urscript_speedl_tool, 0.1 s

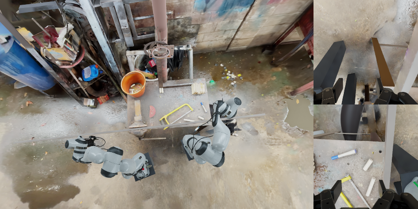R 500 1599 400, -20 98 3, 9 5 -100, 70. L -704 1688 101, 37 93 9, -15 -4 99, 63. Camera 1889, -5 96 28, 100 6 0

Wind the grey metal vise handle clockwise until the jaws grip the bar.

speedl(in_tool([0.000, 0.000, 0.000, 0.00, 0.00, 0.00]), a=5) # right
rq_move(57) # right
speedl(in_tool([-0.069, -0.014, 0.105, 0.03, -0.09, -0.01]), a=5) # left
rq_move(88) # left
